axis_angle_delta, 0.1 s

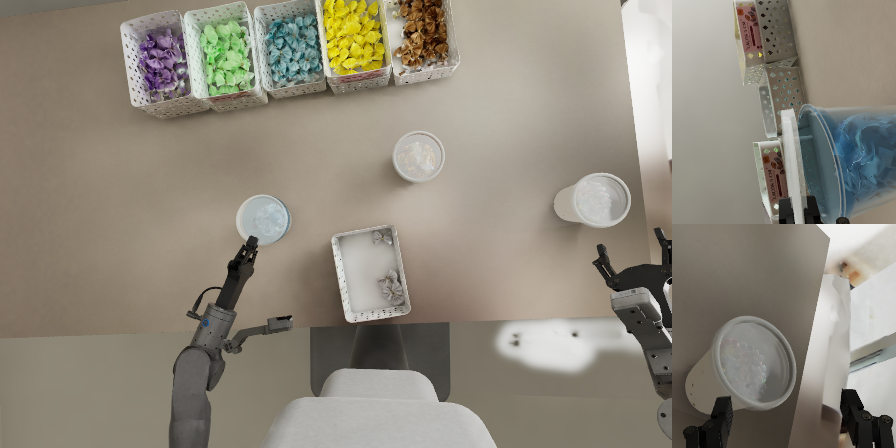R 273 -396 189, 89 1 -47, 33 -71 62, 72. L 277 240 110, 91 -36 -19, -18 6 -98, 7. Camera 296 -3 860, 2 11 -99, 0 -99 -11

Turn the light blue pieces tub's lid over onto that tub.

right position: 0.0 0.0 0.0; rotation: -0.30 -0.95 0.03 0.1; gripper: 7.2
left position: 0.1 -0.1 -0.7; rotation: 0.92 -0.03 -0.39 0.6; gripper: 0.0
